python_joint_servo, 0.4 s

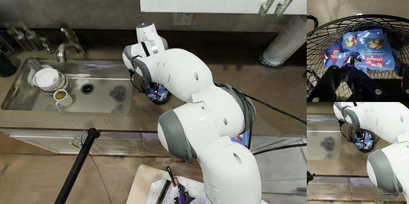R joints 40 38 -5 -84 -2 106 126, 535 360 49, -16 -22 -96, 99 -1 -17, 70. Camera 41 236 813, 45 14 -88, 29 -96 0
arm.servo_j([0.698, 0.660, -0.094, -1.461, -0.026, 1.855, 2.205])
arm.gripper.move(0.070)

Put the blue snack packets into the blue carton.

arm.servo_j([0.699, 0.657, -0.095, -1.465, -0.023, 1.856, 2.211])
arm.gripper.move(0.044)
